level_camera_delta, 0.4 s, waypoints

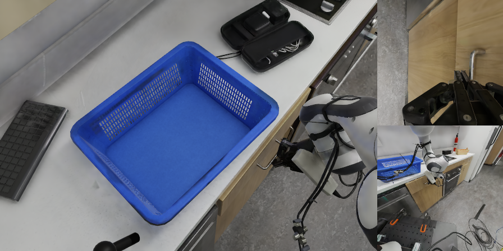R 222 971 421, -55 83 12, -68 -53 51, 0. Camera 851, -4 87 50, 100 4 0

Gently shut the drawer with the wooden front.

R473502531500504504500
